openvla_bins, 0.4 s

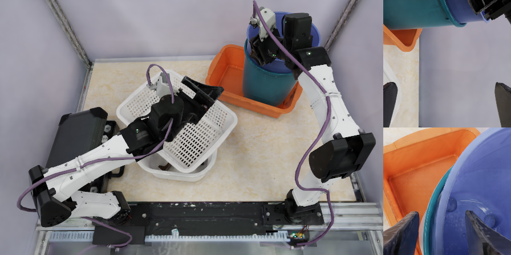R 215 -260 844, -46 -44 77, 73 -69 4, 37. L 57 -87 735, 51 -65 57, 36 -44 -82, 83. Camera 968, -4 -48 -88

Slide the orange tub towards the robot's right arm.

120 122 96 133 131 124 111 128 128 128 128 128 128 246
